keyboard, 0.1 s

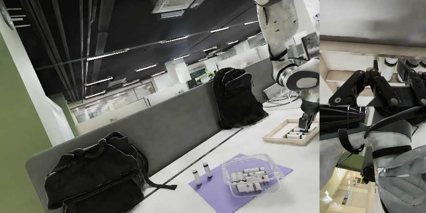R 602 410 766, -18 91 38, -89 0 -45, 40. Camera 431, -2 5 100, 93 37 0

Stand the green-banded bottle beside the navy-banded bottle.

-
